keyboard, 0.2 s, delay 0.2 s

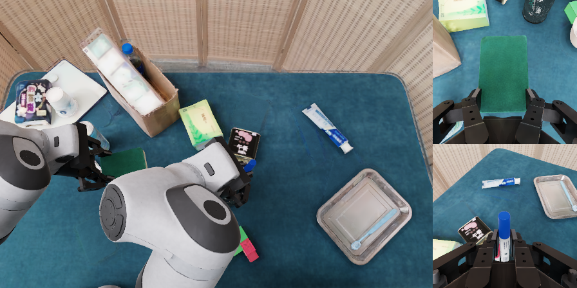R 70 598 166, 58 73 36, 52 1 -85, 16. L -254 700 203, 46 88 11, 25 -1 -97, 54. Camera 865, 2 93 36, 100 -2 0

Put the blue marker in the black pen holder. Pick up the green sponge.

R> a5 w1 x16 L> a2 r2 x40
